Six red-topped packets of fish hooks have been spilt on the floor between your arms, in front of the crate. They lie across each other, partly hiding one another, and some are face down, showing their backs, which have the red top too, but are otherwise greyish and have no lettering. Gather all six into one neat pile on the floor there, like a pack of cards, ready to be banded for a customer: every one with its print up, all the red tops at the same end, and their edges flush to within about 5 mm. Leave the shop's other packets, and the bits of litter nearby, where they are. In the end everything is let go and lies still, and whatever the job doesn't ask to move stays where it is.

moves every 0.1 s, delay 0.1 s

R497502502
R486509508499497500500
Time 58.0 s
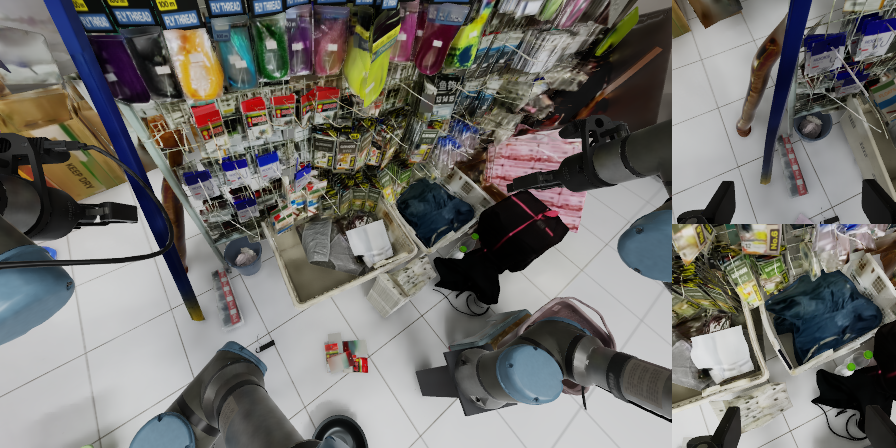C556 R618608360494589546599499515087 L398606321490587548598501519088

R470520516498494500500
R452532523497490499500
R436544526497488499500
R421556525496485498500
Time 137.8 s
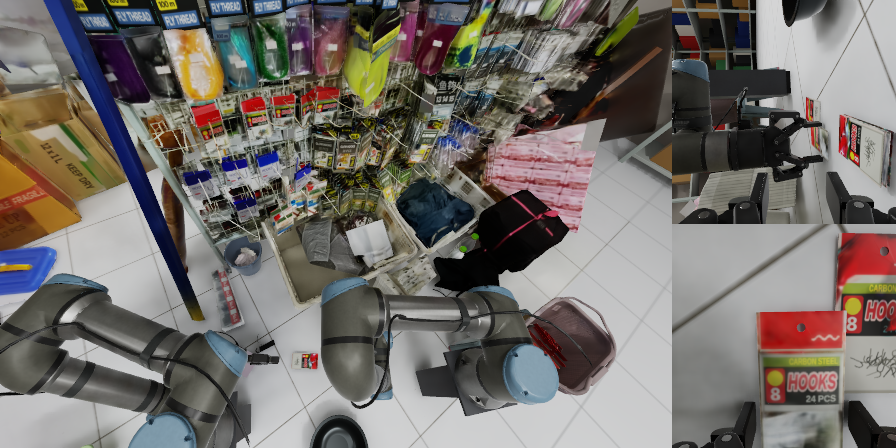C556 R526810291501600496502496400063 L464781279598518500482598500044

R500500500500500500494
R500500500500500500487
R500500500500500500491
R500500500500500500490
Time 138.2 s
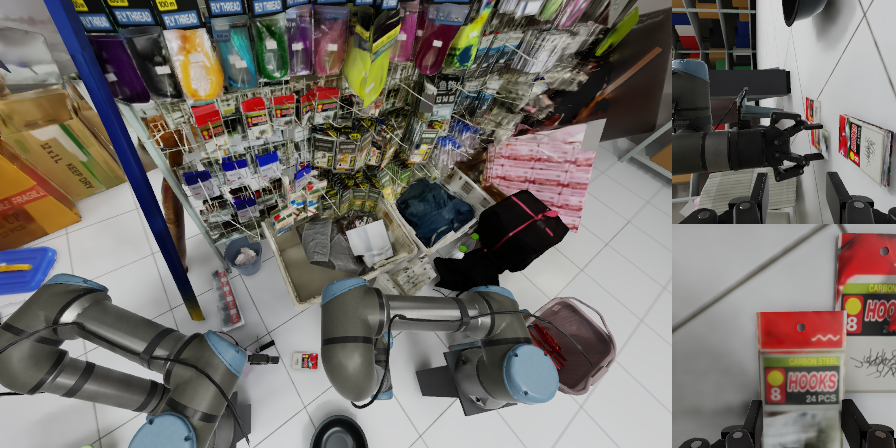C556 R526810291501600496502496400059 L464781279598518500482598500044

R500500500500500500490
R500499500
hold
R500492500
R499485500
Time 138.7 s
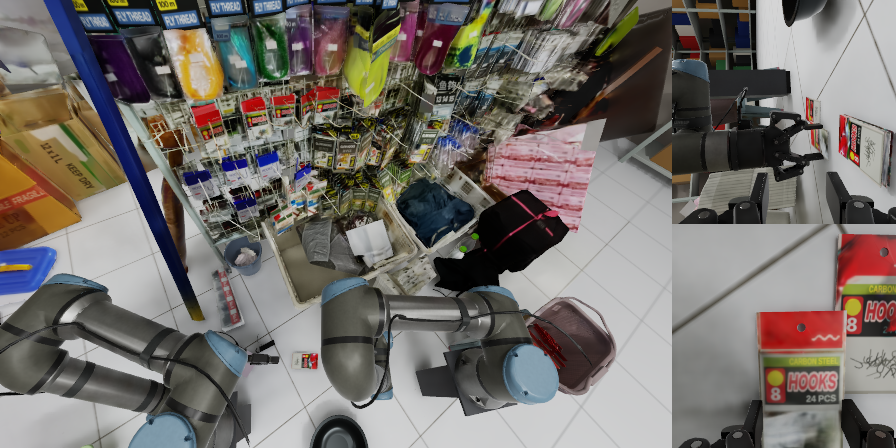C556 R526809291501600496502496400059 L464781279598518500482598500044

R499471500
R500464500
R500473500
R500488500
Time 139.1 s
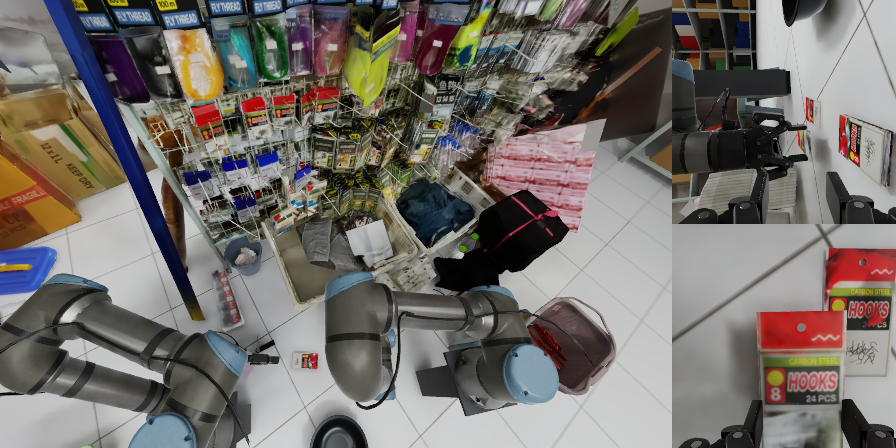C556 R526799291501600496502496400059 L464781279598518500482598500044

hold
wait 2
R488503498
R457508492501501501490
R418511483
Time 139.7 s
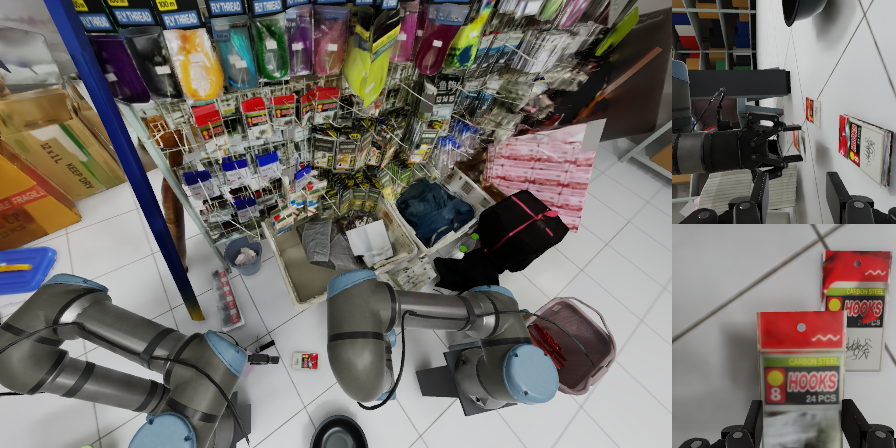C556 R521800290501600496501496400059 L464781279598518500482598500044

R393508475502502502490
R395500472
R424495478
R463495489
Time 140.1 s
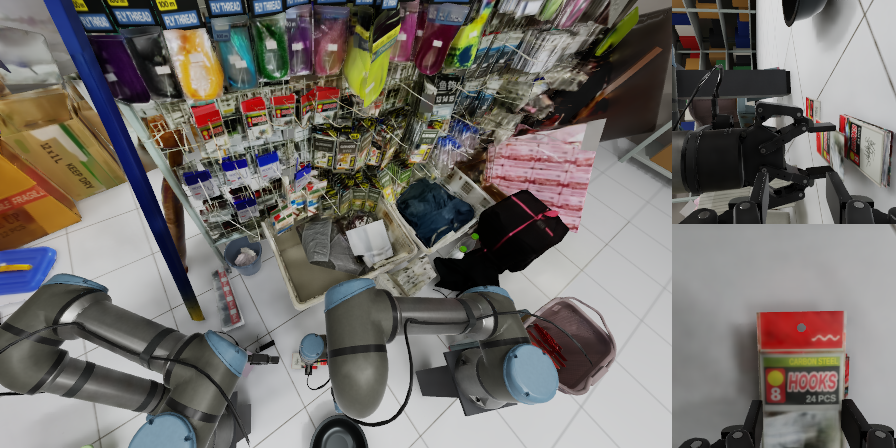C556 R486801281499600498500498400059 L464781279598518500482598500044

R490498497
hold
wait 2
R499505500
R499510500
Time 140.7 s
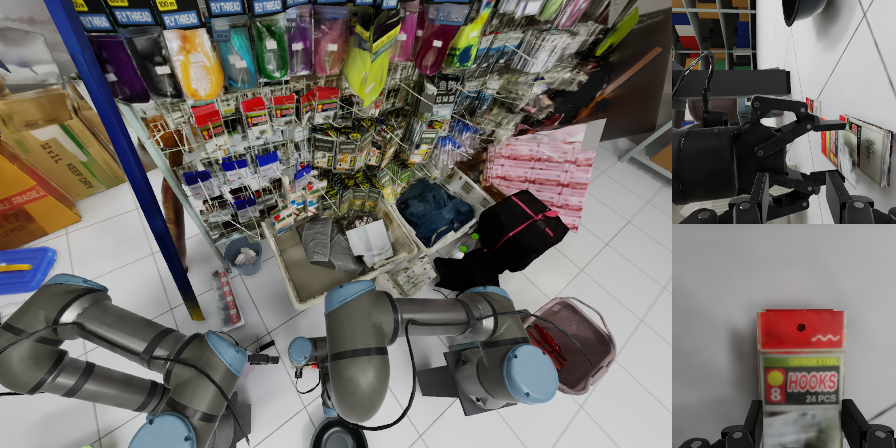C556 R484801281499600498500498400059 L464781279598518500482598500044

R500514500
R502514500
R502511500
R501508500
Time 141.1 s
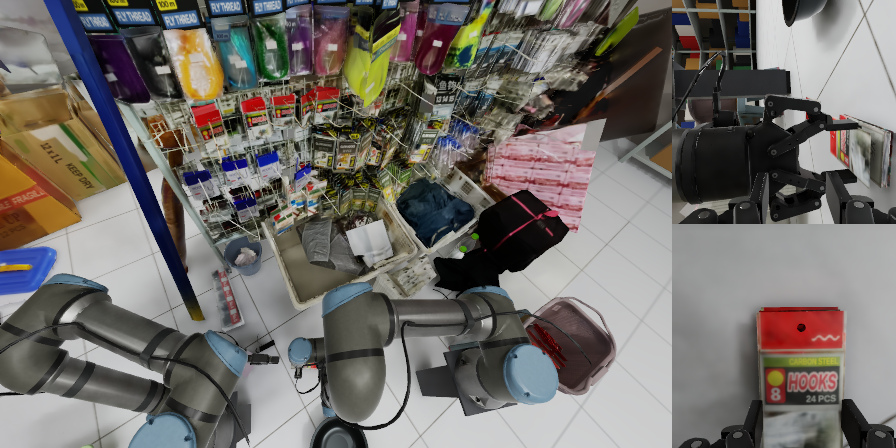C556 R483805281499600498500498400059 L464781279598518500482598500044

R501504500
R501502500
R502502500500500501514
R502502500500500501506
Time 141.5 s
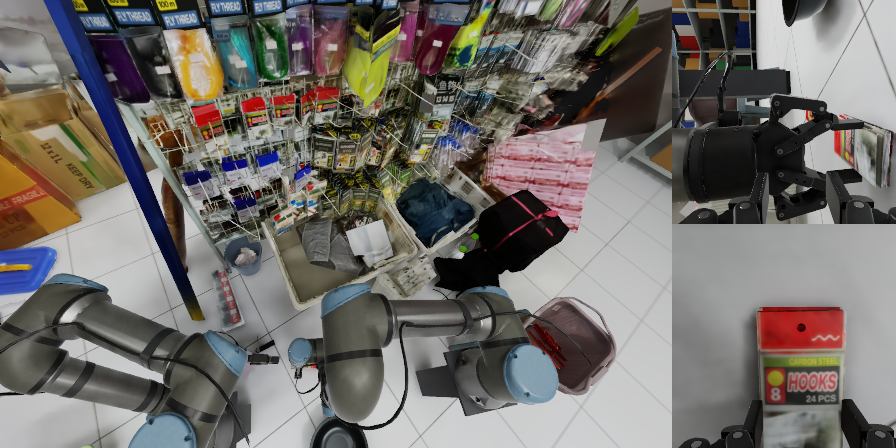C556 R483806281499600498500498400059 L464781279598518500482598500044

R502502500500500500515
R501501500500500499507
R500499500500500500510
R499496500
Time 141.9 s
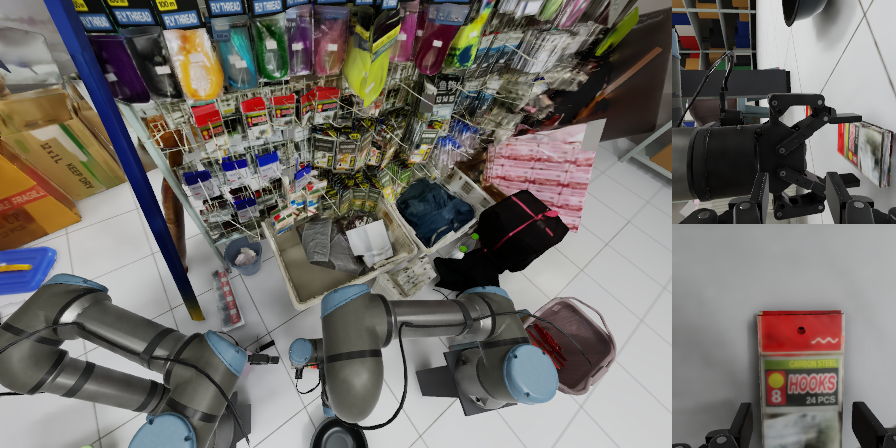C556 R484806281499600498500498400073 L464781279598518500482598500044

R499489500
R499482500
R499466500
R500453500
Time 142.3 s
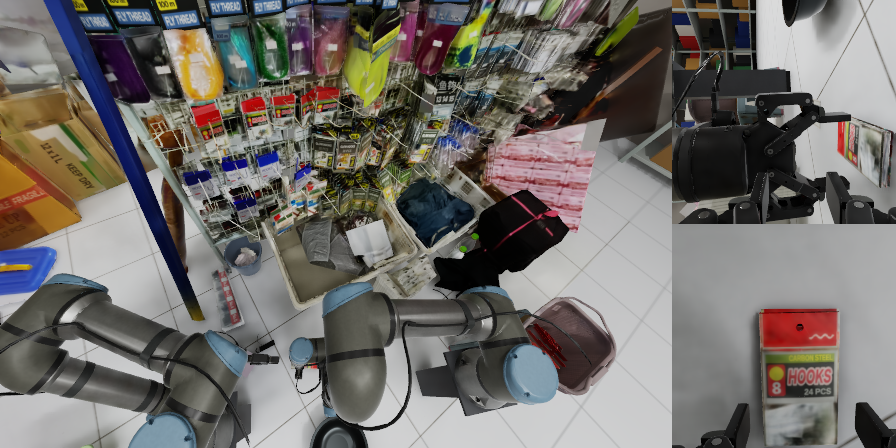C556 R484801281498600498500498400076 L464781279598518500482598500044

R499463500
R499483500
hold
hold
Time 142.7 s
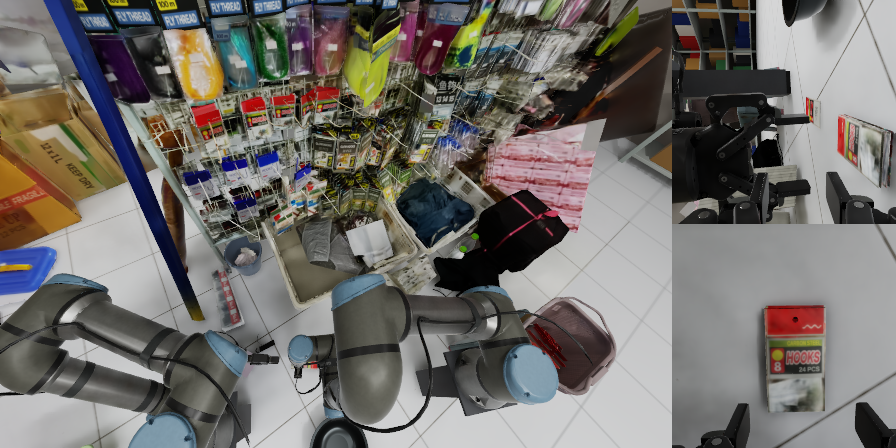C556 R483791281498600498500498400076 L464781279598518500482598500044

hold
R505503500
R519509498
R538516495
R557520493501500499500
R570520493
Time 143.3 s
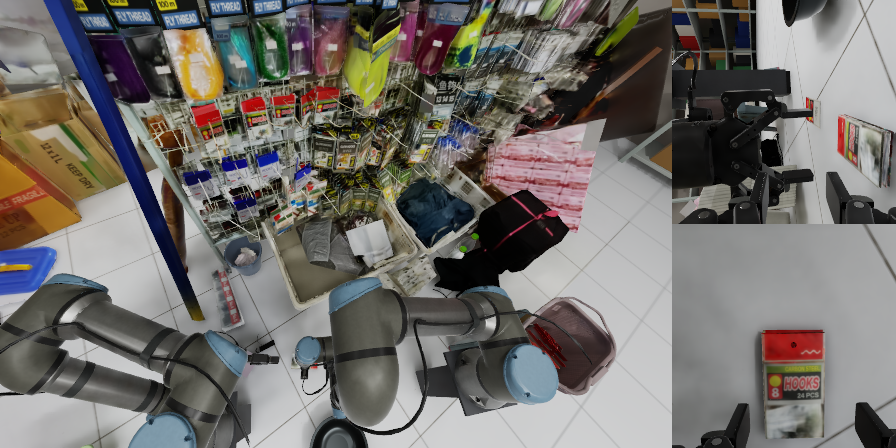C556 R494796279498600498500498400076 L464781279598518500482598500044

R578515494
R582509497
R580501499501500499500
R573494501
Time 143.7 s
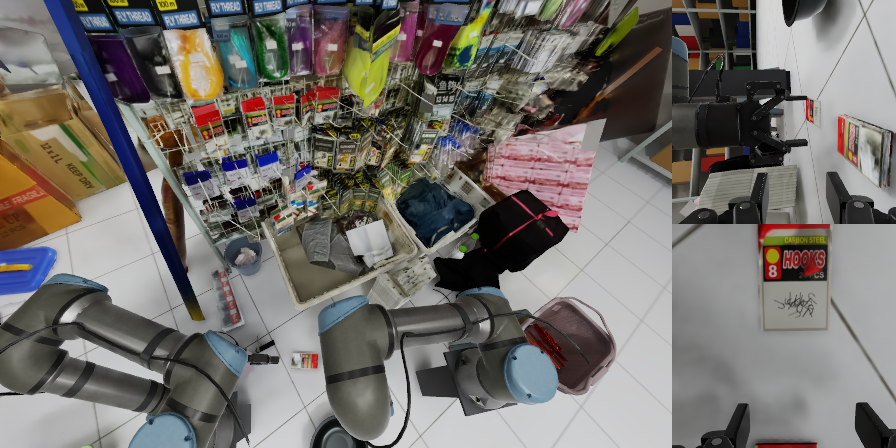C556 R523800278499600499500499400076 L464781279598518500482598500044

R561489502
R546488503
R529492502
R513496501
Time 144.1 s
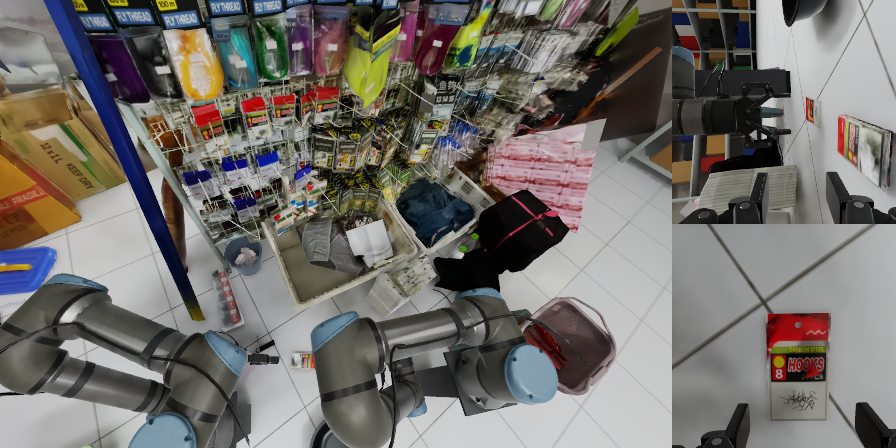C556 R541796279500600500500500400076 L464781279598518500482598500044

R503499500
hold
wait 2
R496514500
R490541499
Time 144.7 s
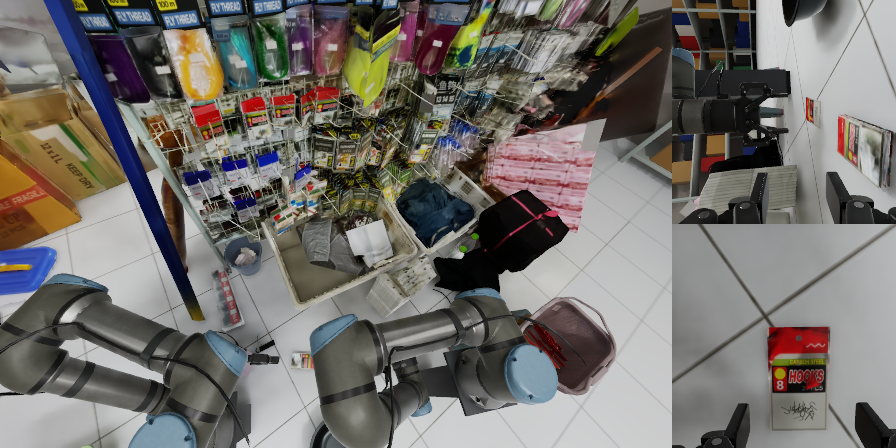C556 R542797278500600500500500400076 L464781279598518500482598500044

R489554499
R494536499
R499512500
hold
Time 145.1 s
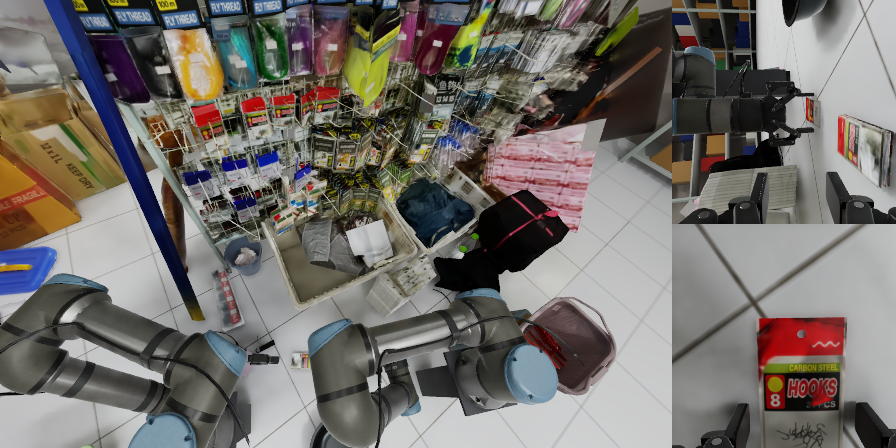C556 R539810278500600500500500400076 L464781279598518500482598500044

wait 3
R500500500501500500492
R500500500501500500492
R500500500500500500487
R501500500500501499494
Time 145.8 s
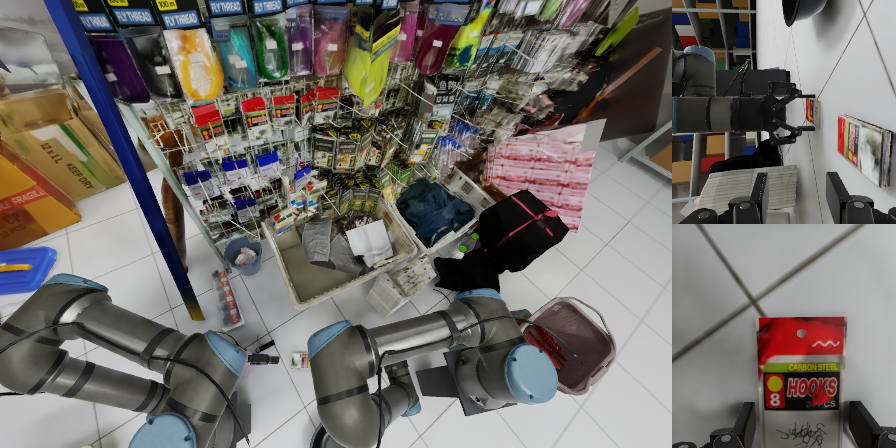C556 R539810278500600501500501400068 L464781279598518500482598500044

R501500500500500500488
R500499500500500500493
R499499500500500500487
R500500501500500500491
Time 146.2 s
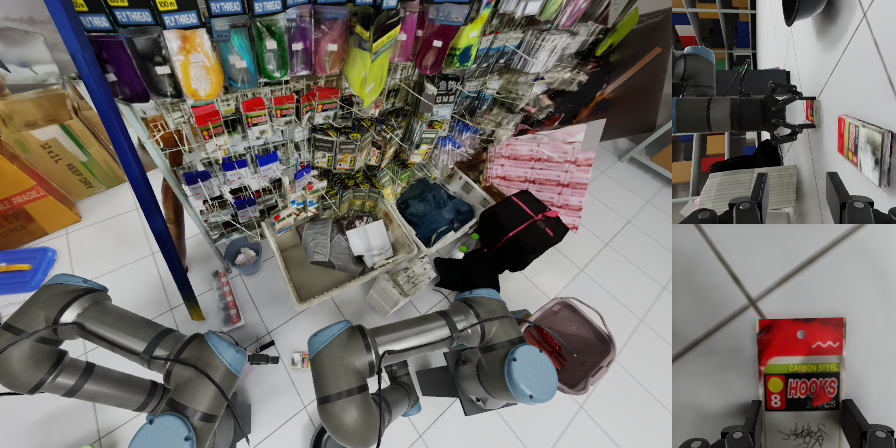C556 R539810278500600500499500400059 L464781279598518500482598500044

R499500500500500500489
R499500500500500501489
hold
R500499500
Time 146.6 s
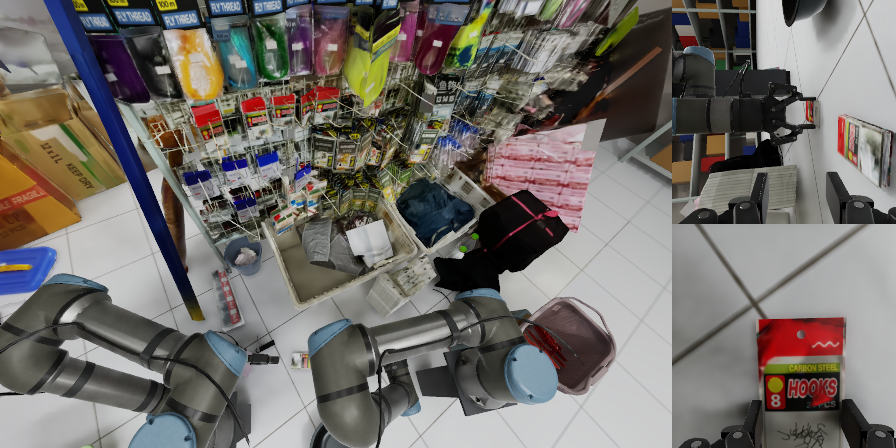C556 R539810278500600500499500400059 L464781279598518500482598500044

R500492500
R500485500
R499472499
R499464500
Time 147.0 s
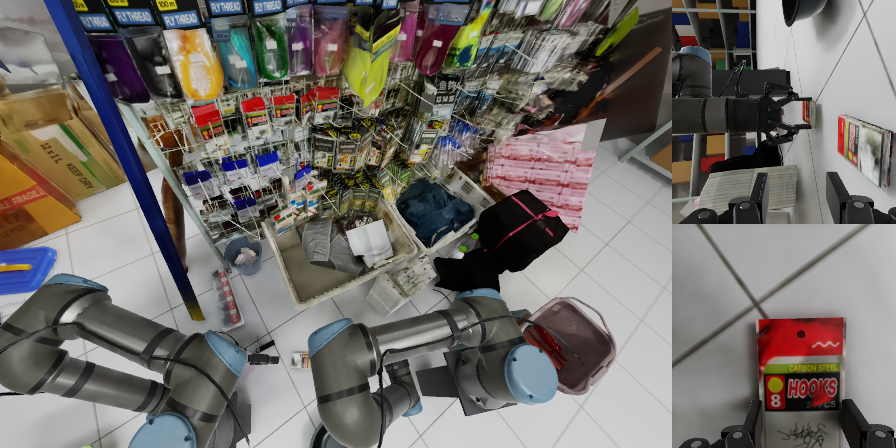C556 R539806278500600500499500400059 L464781279598518500482598500044

R499473500
R499488500
hold
hold
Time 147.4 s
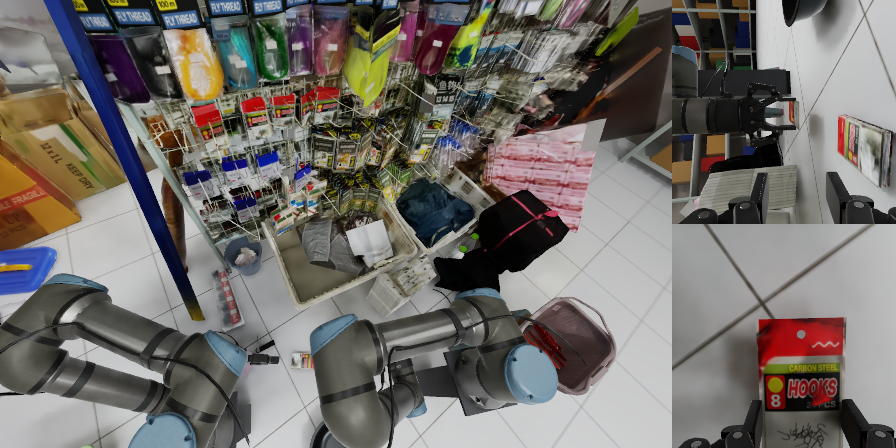C556 R539799278500600500499500400059 L464781279598518500482598500044

R495502500
R480507499
R458513498
R435515498
R419512500
R411504503
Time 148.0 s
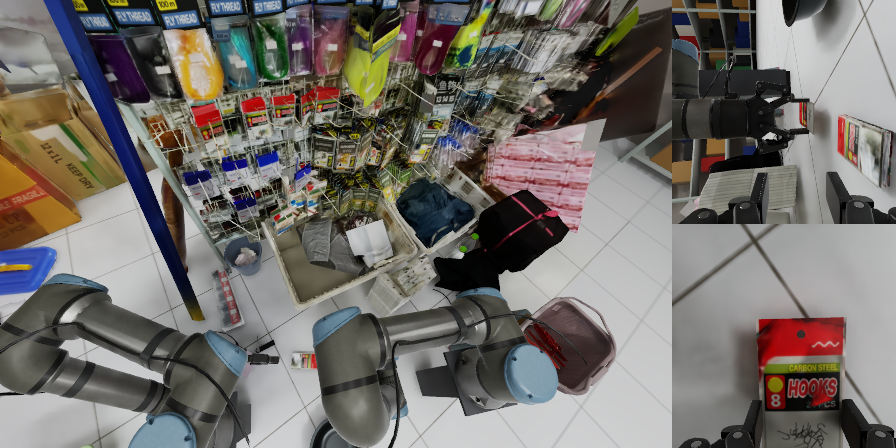C556 R520804278500600501499501400059 L464781279598518500482598500044

R409496505500500502490
R417488507
R432486507
R455487506
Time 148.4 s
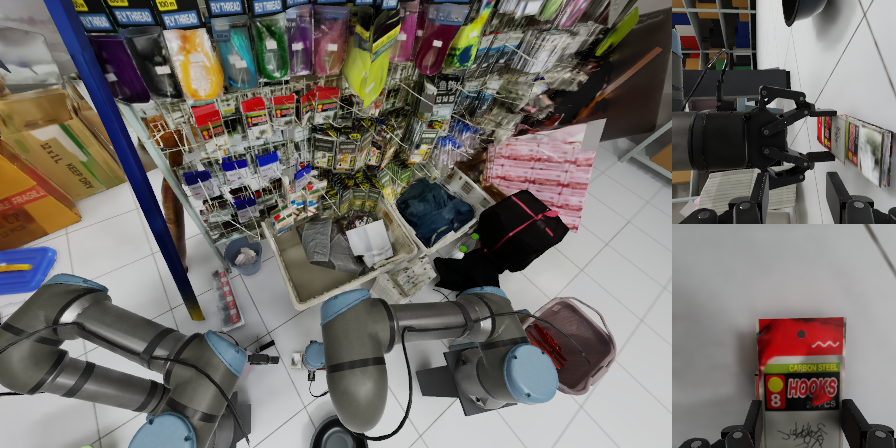C556 R490802280499600501499501400059 L464781279598518500482598500044

R479493503
R495497501
hold
hold
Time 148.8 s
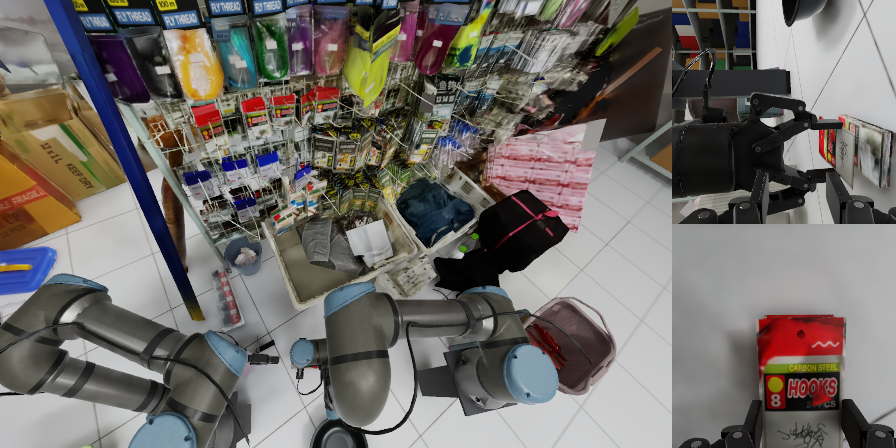C556 R485800281499600501499501400059 L464781279598518500482598500044

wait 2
R499504500
R499510500
R500514500
R501515500
R501511500
R500508500
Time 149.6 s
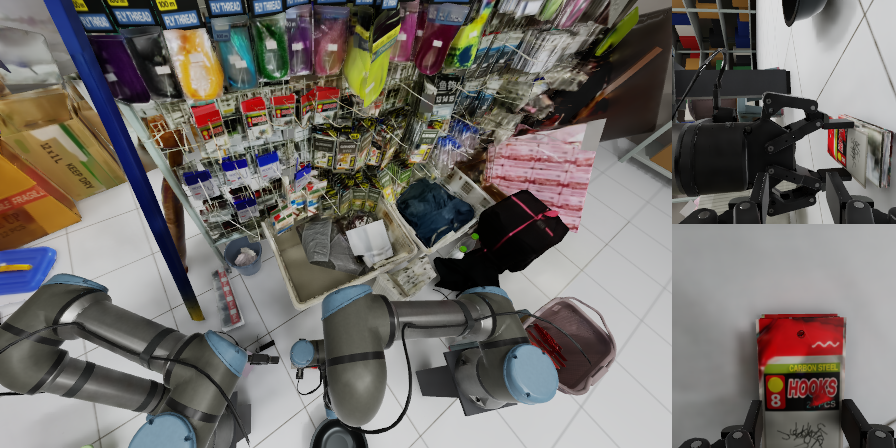C556 R485805281498600501499501400059 L464781279598518500482598500044

R501503500
R501502500
R501501500501500500514
R501501500501500500506
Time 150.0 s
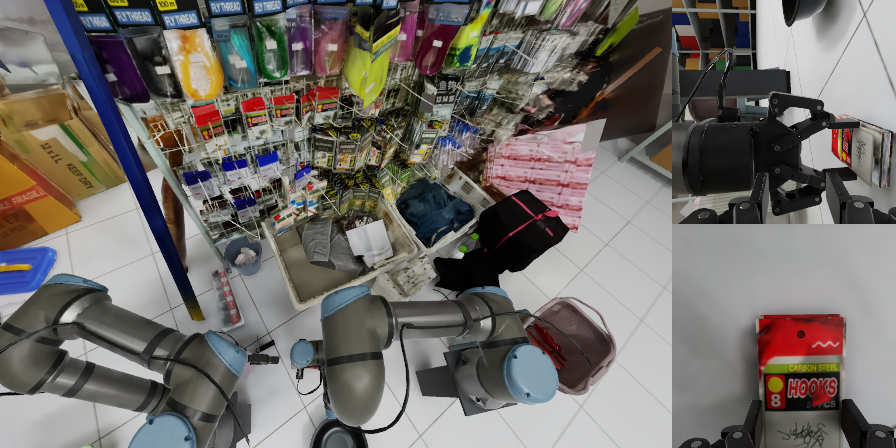C556 R485805281498600501499501400059 L464781279598518500482598500044

R501501500500500500515
R501501500500500500507
R500500500500500500511
R500498500500500500505
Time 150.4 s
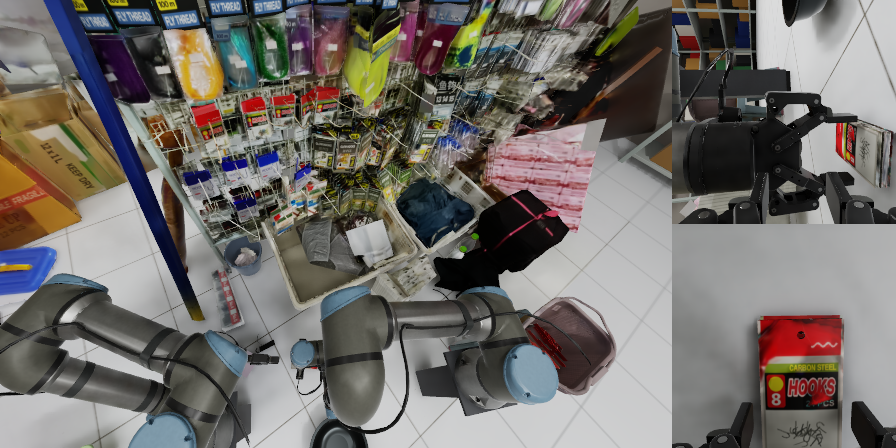C556 R485805281498600501499501400073 L464781279598518500482598500044

R500490500
R500483500
R499465500
R499453500
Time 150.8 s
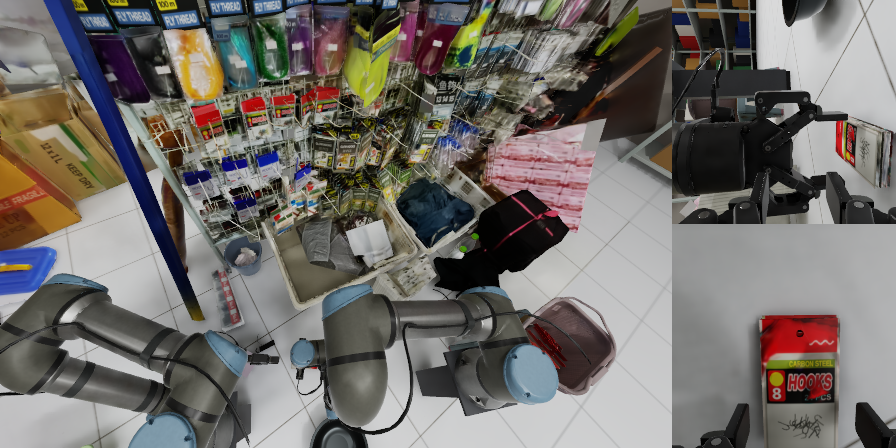C556 R485800281499600501499501400077 L464781279598518500482598500044

R499462500
R499483500
hold
hold
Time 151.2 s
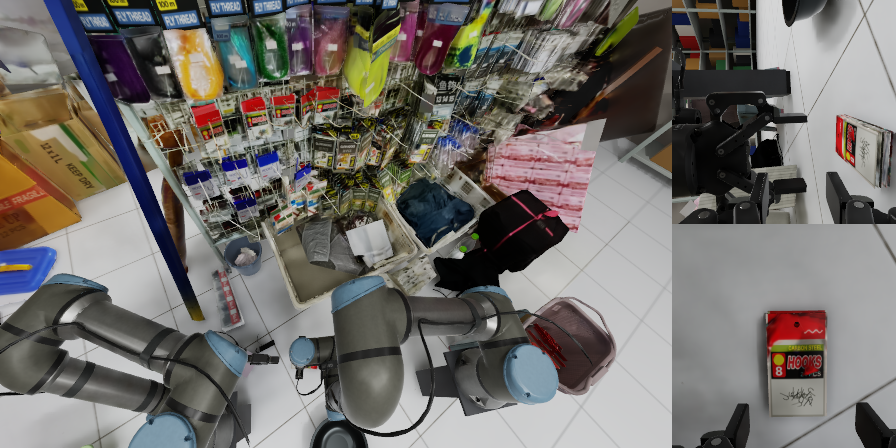C556 R485791281498600501499501400077 L464781279598518500482598500044

hold
R507485501
R513470502
R517457503500500500507
R516457503500500500507
R517457503500500500510
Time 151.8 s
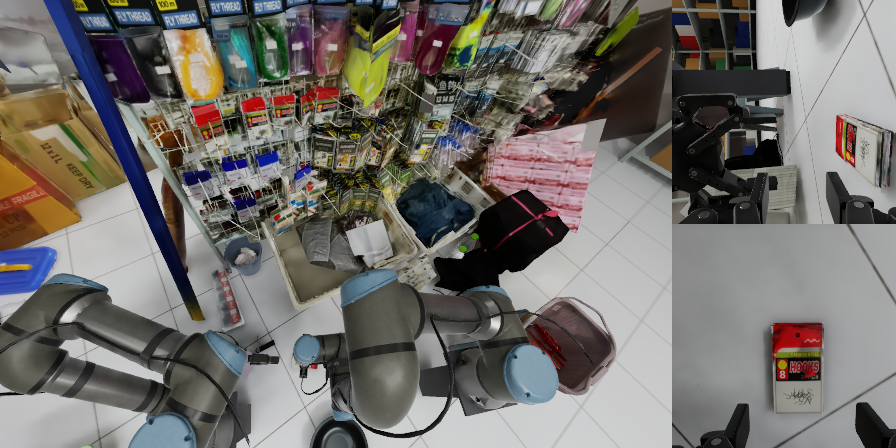C556 R490779282499600501499501400083 L464781279598518500482598500044

R517457503
R511472502
R504487501
hold
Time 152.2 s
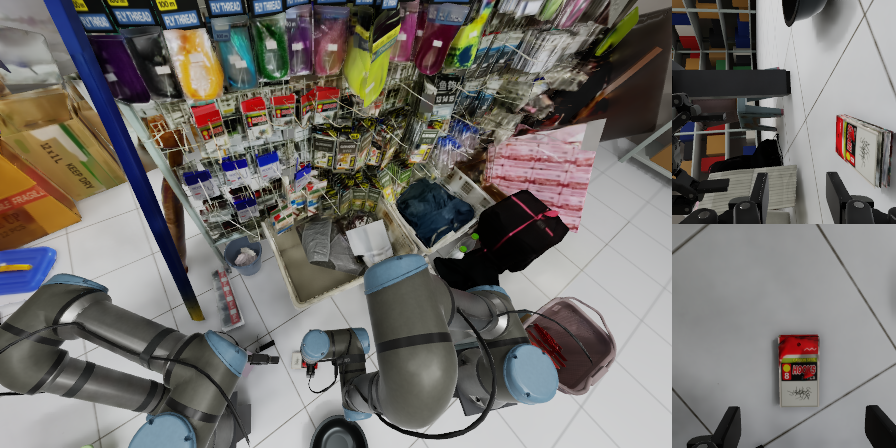C556 R495769282499600501499501400087 L464781279598518500482598500044

hold
hold
hold
hold
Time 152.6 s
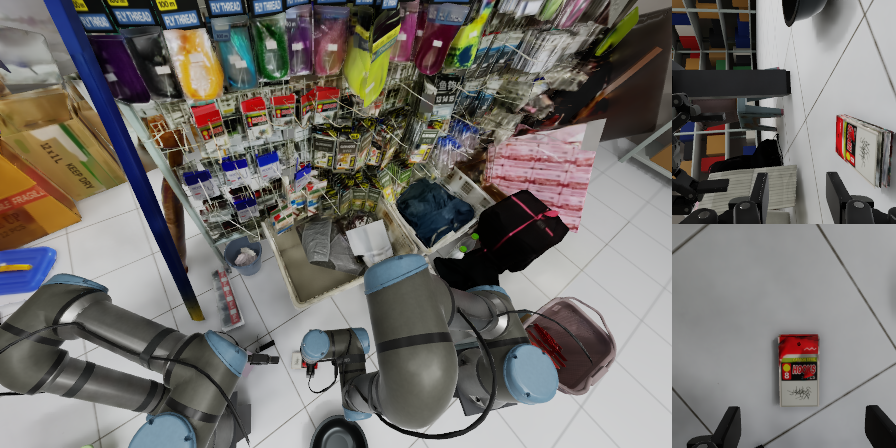C556 R495769282499600501499501400087 L464781279598518500482598500044

hold
hold
hold
hold
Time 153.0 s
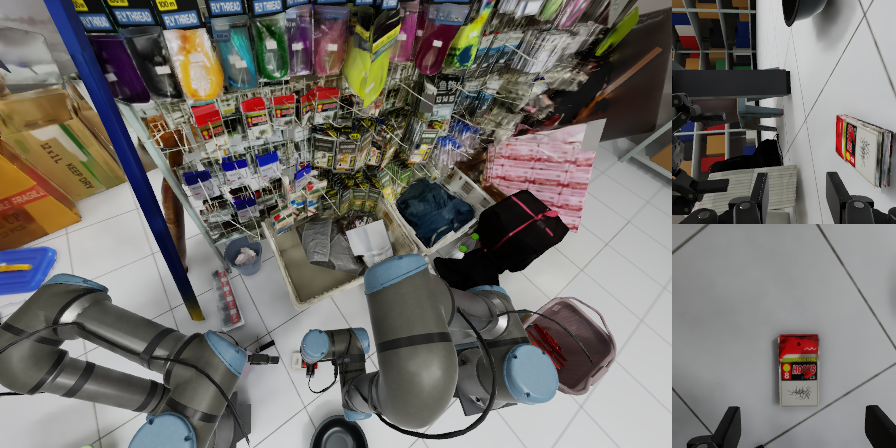C556 R495769282499600501499501400087 L464781279598518500482598500044

hold
hold
hold
hold
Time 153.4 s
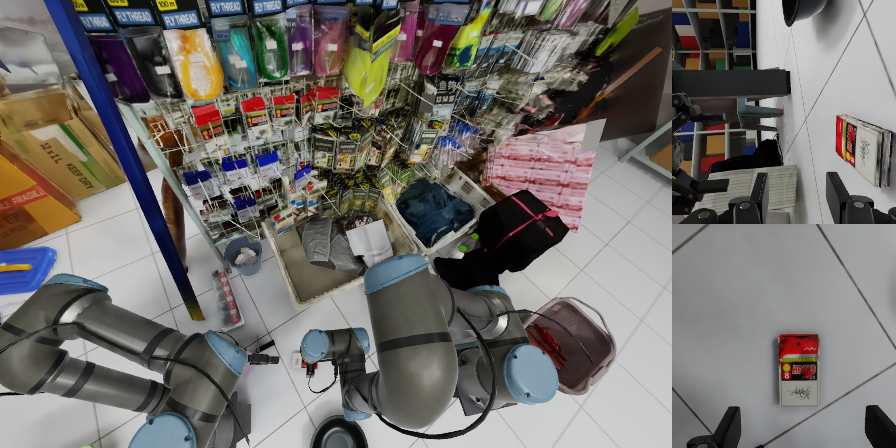C556 R495769282499600501499501400087 L464781279598518500482598500044

done
